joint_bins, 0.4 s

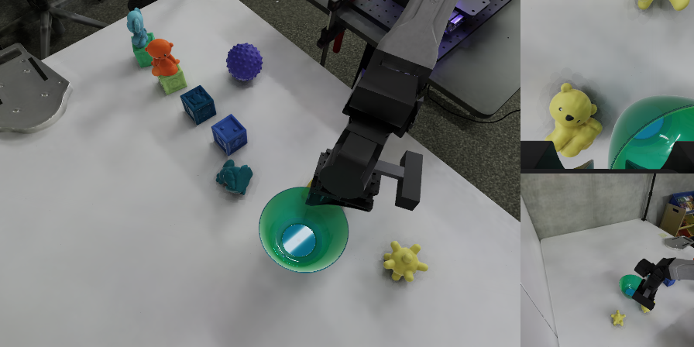R joints 19 153 123 -51 -2 -100, 531 138 72, 16 8 -98, 86 48 18, 35. Camera 756 258 627, -29 -34 -89, -75 66 -1

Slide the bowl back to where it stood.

129 130 132 125 129 128 102
